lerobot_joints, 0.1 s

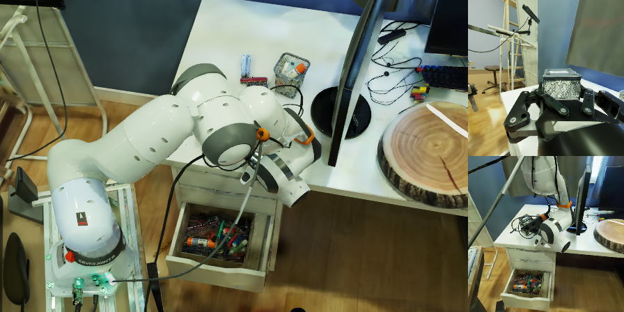R joints 7 52 7 -112 75 91 6, 373 362 126, -43 90 -1, 89 43 18, 79. Camera 183 -659 1476, 12 55 -83, 98 -21 0
{"j1.pos": 7.1, "j2.pos": 52.4, "j3.pos": 6.5, "j4.pos": -112.4, "j5.pos": 74.6, "j6.pos": 90.9, "j7.pos": 6.5, "grip.pos": 90}

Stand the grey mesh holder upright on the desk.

{"j1.pos": 6.4, "j2.pos": 53.1, "j3.pos": 6.4, "j4.pos": -111.6, "j5.pos": 74.7, "j6.pos": 90.5, "j7.pos": 5.7, "grip.pos": 45}
